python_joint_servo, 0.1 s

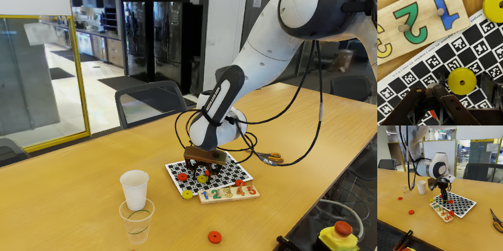R joints -17 34 2 -122 -5 160 48, 560 -155 23, 5 -2 -100, 86 52 3, 52. Camera 105 450 593, 60 -68 -42, -74 -68 4
arm.servo_j([-0.303, 0.597, 0.027, -2.124, -0.096, 2.797, 0.841])
arm.gripper.move(0.052)

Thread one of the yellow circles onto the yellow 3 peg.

arm.servo_j([-0.292, 0.603, 0.014, -2.116, -0.104, 2.798, 0.852])
